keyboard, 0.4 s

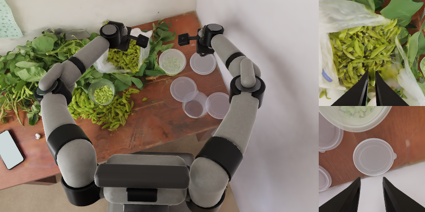R 192 1063 569, 1 100 1, 3 -1 100, 33. L -142 1061 580, 0 100 1, -20 1 -98, 10. Camera 1186, 1 96 29, 100 -1 0

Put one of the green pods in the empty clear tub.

L> d1 s1 x2
